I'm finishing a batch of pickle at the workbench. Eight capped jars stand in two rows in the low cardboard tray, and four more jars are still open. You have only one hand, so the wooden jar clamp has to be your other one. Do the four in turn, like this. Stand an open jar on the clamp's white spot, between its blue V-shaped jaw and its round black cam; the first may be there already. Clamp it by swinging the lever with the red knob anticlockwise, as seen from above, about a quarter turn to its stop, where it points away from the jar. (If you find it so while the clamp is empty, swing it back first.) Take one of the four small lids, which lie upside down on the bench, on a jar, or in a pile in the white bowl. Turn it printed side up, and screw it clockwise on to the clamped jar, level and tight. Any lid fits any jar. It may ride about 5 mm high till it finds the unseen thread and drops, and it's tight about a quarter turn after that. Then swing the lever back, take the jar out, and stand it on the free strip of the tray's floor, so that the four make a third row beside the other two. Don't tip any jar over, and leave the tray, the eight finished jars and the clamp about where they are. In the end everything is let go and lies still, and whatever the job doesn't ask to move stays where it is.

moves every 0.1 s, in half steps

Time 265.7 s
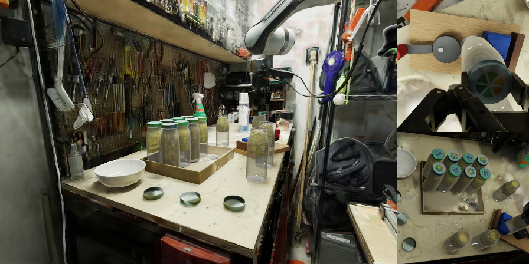C511 R566525463501600499422500437052e610427356

R500504500502516500490
R500504500502510502490
R500504500502506502490
R500504500
R500504500
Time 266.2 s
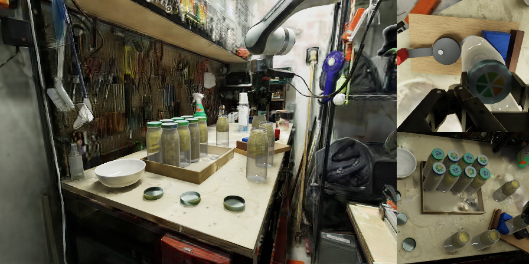C511 R566525463500600500419500441052e610427356

R500504500
R502504500
R502504500
R502504500
R502504500
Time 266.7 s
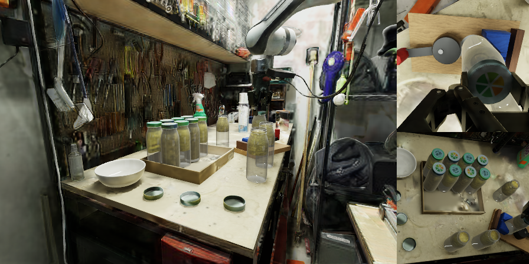C511 R566525463500600501419500441052e610426355

R502504500
R502504500498516498490
R502502500498532498490
R502502500498554498490
R502502500498568498490
R502502500498576498490
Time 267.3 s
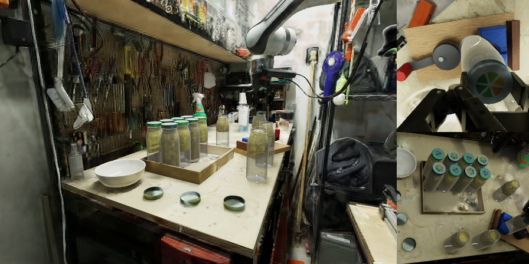C511 R566525463499600500406500465052e610426355

R502502500498580498490
R502502500498582498490
R500502500498584498490
R500502500498584498490
R500502500498584498490
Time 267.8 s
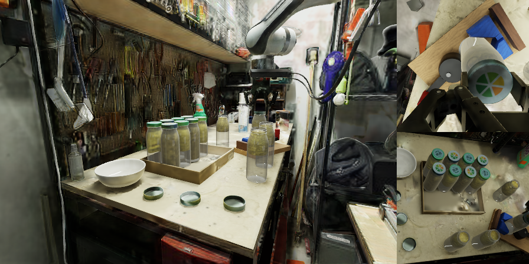C511 R566525463499600501401499516052e610426355

R502502500498584498490
R500502500498584498490
R500502498498584498490
R500502498498586498490
R500502498498586498490
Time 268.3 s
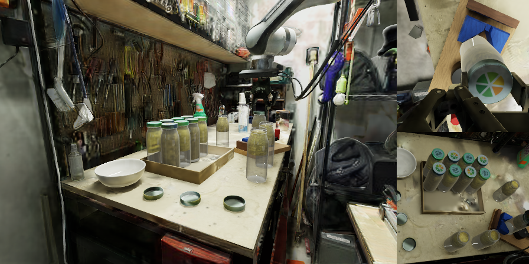C511 R567525463500600501423499564052e609426354

R498502498498584498490
R498502498498584500490
R498502498498584500490
R498502498498586500490
R496502499496586501490
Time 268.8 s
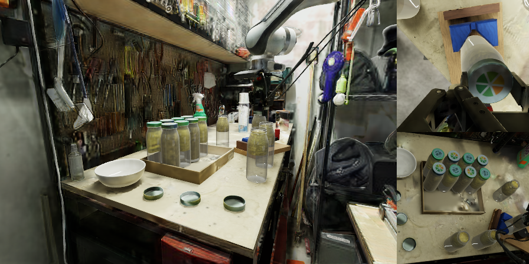C511 R567525463500600501465499594052e609426354

R498502500496562501490
R496502501496536499490
R496502501498518498490
R496500501498512498490
R496500501498508498490
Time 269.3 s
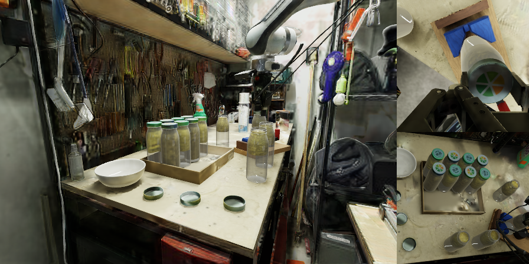C511 R567525463500600501484499599052e609426354

R496500501498508498490
hold
hold
hold
hold
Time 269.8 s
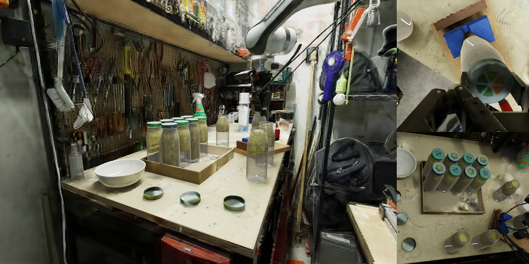C511 R567525463500600501487499599052e609426354

hold
hold
hold
hold
hold
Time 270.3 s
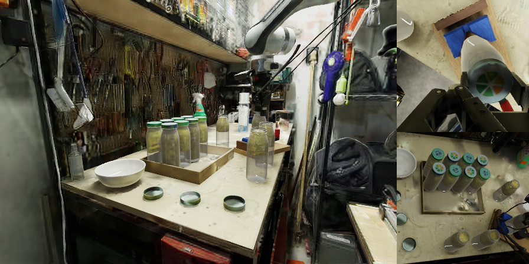C511 R567525463500600500487500599052e608427354

hold
R498500500500498500514
R498500500500498500512
R498500500500498500512
R498496500500496500507
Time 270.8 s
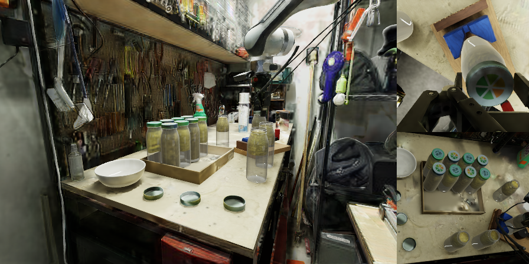C511 R566526463501600500488500599064e608427355

R503460504500488502500
R507426503500482502500
R520428508498468502500
R533440511498458502500
R547466521500448502500
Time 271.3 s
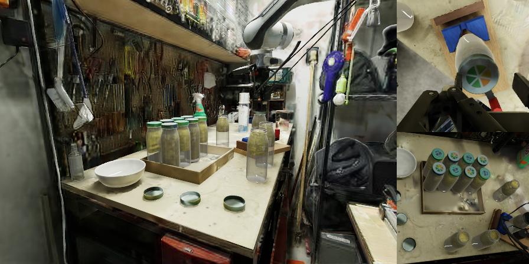C511 R567519466501600501475500597064e608427355

R556486523498444502500
R557506521496442501500
R554518523496442501500
R550524526498440500500
R549526531498440500500
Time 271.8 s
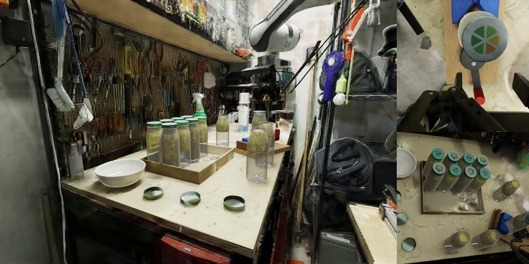C511 R576521471501600499445501583064e609428358

R548526535500440502500
R547526539501440504500
R547526541503440504500
R547526541503440504500
R547526539503440504500
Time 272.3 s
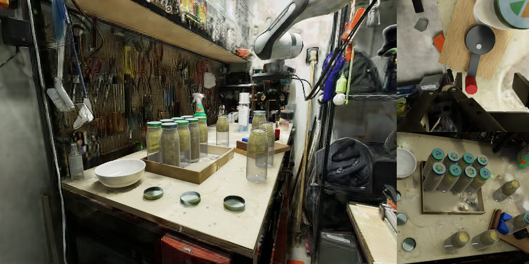C511 R585527477501600499420502560064e609431363

R545526540502440502500
R545530538502440502490
R541536538503440504490
R538552537501442504492
R534560534501444504500
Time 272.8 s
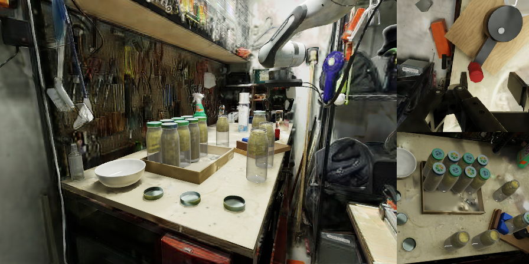C511 R593534482501600499405502532053e609434368

R526550527503456504500
R514546519503466504500
R507538513503474504500
R502532508503480504500
R501528506503482504500
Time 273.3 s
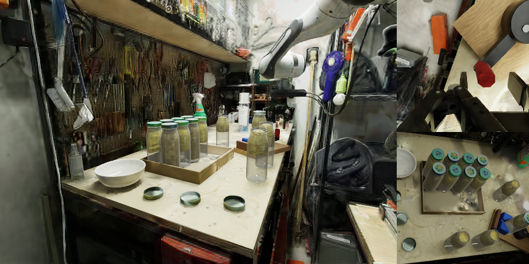C511 R596545485502600498401502514053e608438373

R503522505505486503500
R503518504505486503500
R504516501503488504500
R504514499503488505500
R506514499503488505500
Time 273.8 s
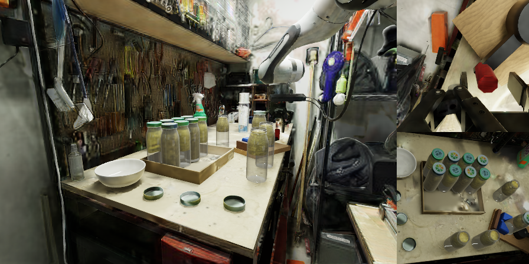C511 R595549486502600498400502510053e607440375

R506512499503488505500
R505508497503490504500
R503502495503492504500
R503498495503492504500
R503496495503494504500
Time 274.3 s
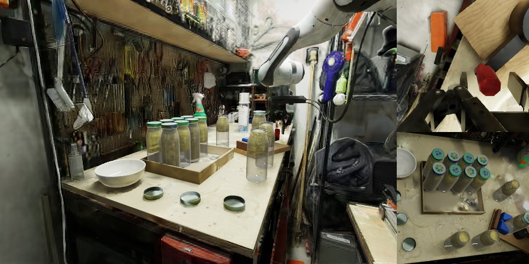C511 R596551486502600498400502508053e607441376

R504494497503494504500
R505494497503494504500
R505494495503494504500
R505494493
R502494489
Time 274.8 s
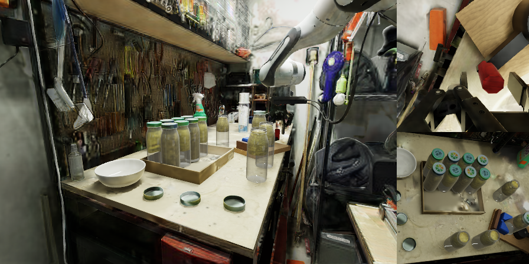C511 R596551487501600500400501506053e608440376

R499494488
R498494490
R499496494
hold
hold
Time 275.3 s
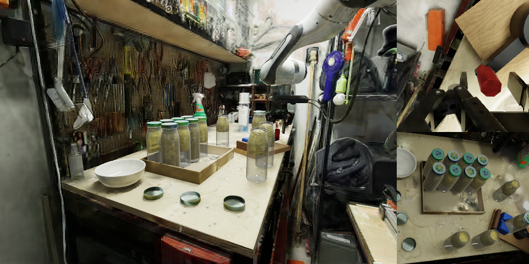C511 R596550485500600500400500505053e609439375

hold
hold
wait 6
R501502504500500500460
R501504504500500500460
R501504504500500500460
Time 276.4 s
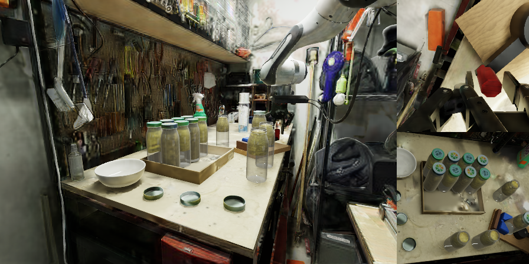C511 R596550485500600500400500505037e609439375

R501506504500500500460
R504504499500508500467
R507504494500518500477
R510504490500526500476
R513504485500534500476
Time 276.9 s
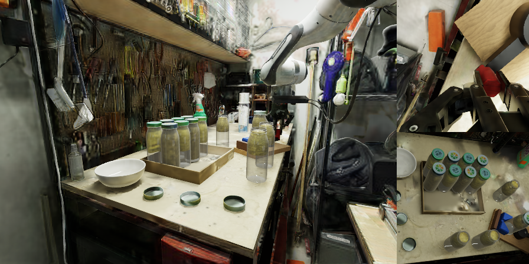C511 R596550485500600499400500509023e609439374

R516504478500546500490
R519504472502554500490
R520504467502560500490
R519504463502564500490
R516504462502564500490
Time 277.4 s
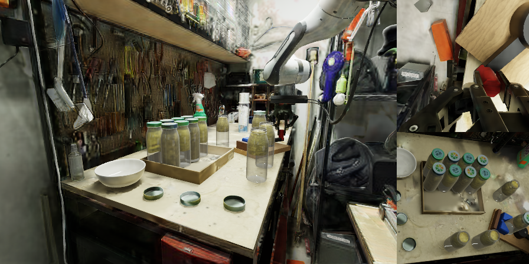C511 R599550480500600499407501537023e609436371

R514504460502566500490
R510504459502564502490
R507504458502564502490
R504504458502564502490
R501504457502566502490
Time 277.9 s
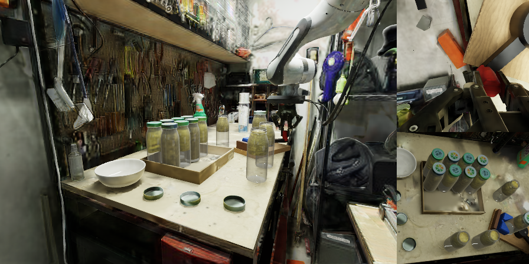C511 R601550474501600498424501565023e609433367

R497504458502566502490
R495504456502564502490
R491504459504564499490
R489504459504564499490
R485502460504564499490
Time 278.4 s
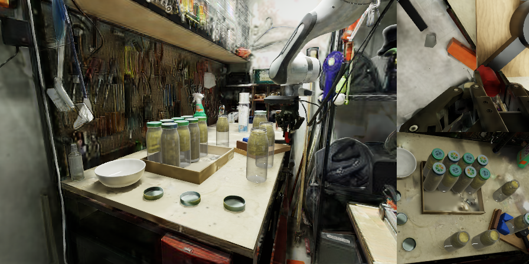C511 R600550466500600499455501589023e610429361

R482502461504562499490
R480502463502562498490
R477502466502560498490
R475502467502560498490
R473502469504560497490
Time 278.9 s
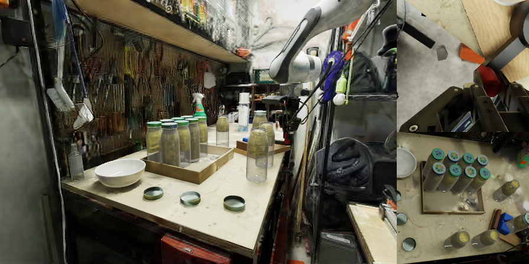C511 R597550460499600498489502599023e611427357

R470504472504562497490
R468504472504560497490
R466504476504560499490
R465504479504560499490
R472504485504544499490
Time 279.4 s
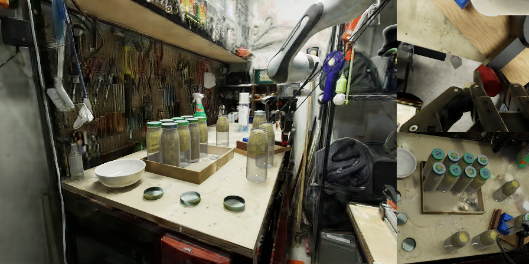C511 R592550456499600499524501597023e611426354

R482504492504526497490
R486504493502516500530
R486502493502512500530
R493502497502498500530
R505502503502480500523
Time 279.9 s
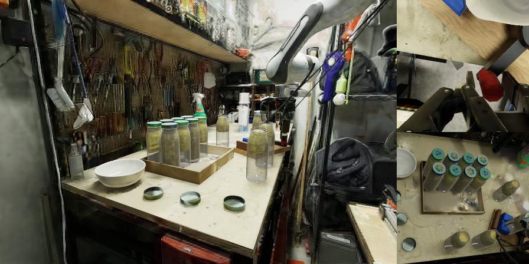C511 R590551456500600500529500596044e611426354

R511470506500480500514
R515438505500484500506
R513438503500490500500
R510446498498494500500
R511462492496496501500
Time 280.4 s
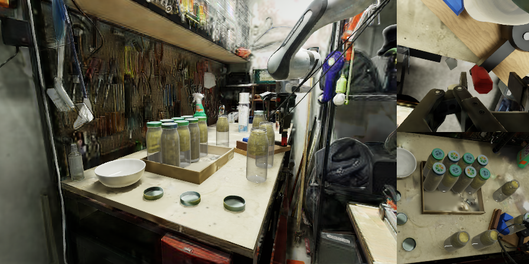C511 R591546457499600503523498597054e612425352

R510474490494496499500
R512482489493496497500
R512484489493496497500
R509484494
R505486497
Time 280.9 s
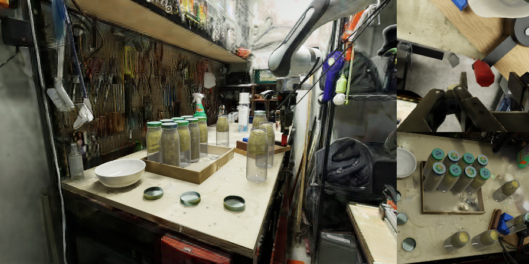C511 R592544456500600500522500598054e613424351

R502490500
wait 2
R500504500
R500504500
R500504500
R500504500
R500504500
R500504500
R500504500
R500504500
R496460503500488500500
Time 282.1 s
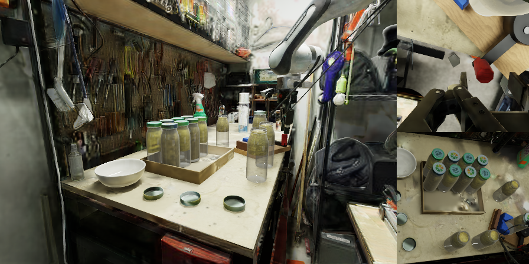C511 R592543456500600500521500598054e614424350

R495414503500478500500
R475388507500466502500
R457376509501458504500
R437394513501452504500
R424418516500448502500
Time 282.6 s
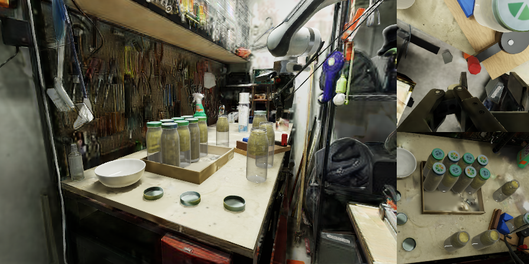C511 R587526458500600500498500600054e617422347

R440452515500462500500
R434470518500460498534
R432480525500460498534
R442488524500468498531
R438492525498470498522
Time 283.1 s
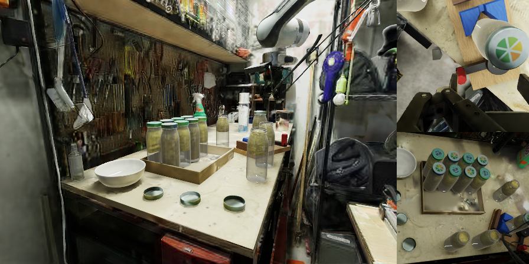C511 R576519460501600501473499596078e614423348

R440496525498470500514
R441498523496472503505
R449500519496480503500
R462510514496488503500
R471518510497492505500
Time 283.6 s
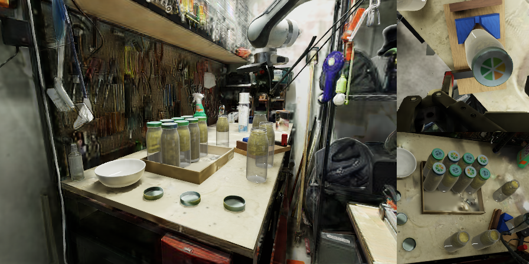C511 R570519463502600501459500591087e609425351

R477522507497496505500
R479522506
R479522508
R479522508501498506500
R478522511501498506500
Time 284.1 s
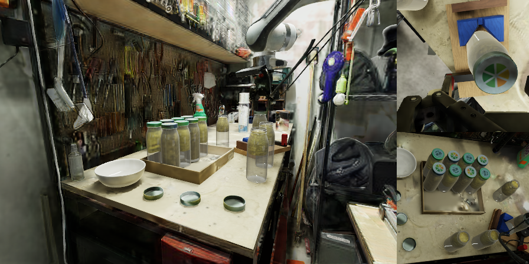C511 R570522462503600499458502591087e608426353

R478518511501498506500
R478514511502500508500
R478510511502500508500
R480506512504500507500
R480506512504500507500
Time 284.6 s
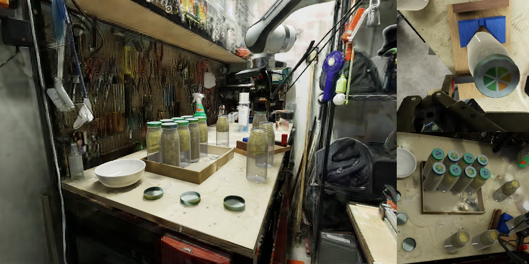C511 R569523462503600499457503590087e607426353

R480506512504500507500
R484506510501500506500
R489506506
R495504505
R499500504
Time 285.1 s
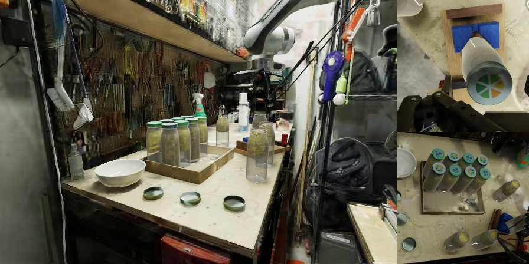C511 R567525463500600499457501590087e606427354

R501498504
R500496502
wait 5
R503498495
R503494495
R503494495
R503494493
R503496493
R503496493
R503496493
R503496493
R503496493
R503496493
R503496493
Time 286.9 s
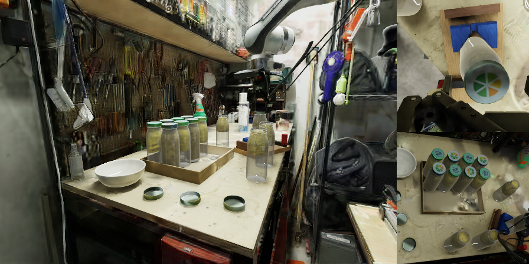C511 R567524464500600500457500590087e606427354

R503496493
R503496495
R503496495
R502496498
hold
